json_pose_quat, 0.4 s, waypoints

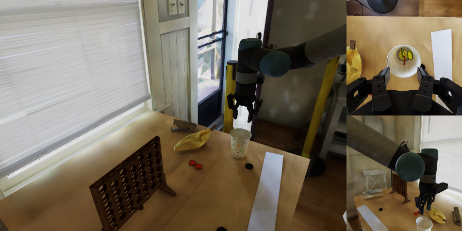R 534 -322 192, 0 0 -100, -99 15 0, 48. Camera 402 486 633, 43 -77 -47, -88 -46 -6
{"arm": {"position": [0.534, -0.322, 0.192], "rotation": [0.000, 0.653, -0.757, -0.001], "gripper": 0.048}}

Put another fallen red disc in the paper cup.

{"arm": {"position": [0.610, -0.276, 0.135], "rotation": [0.000, 0.777, -0.630, 0.001]}}
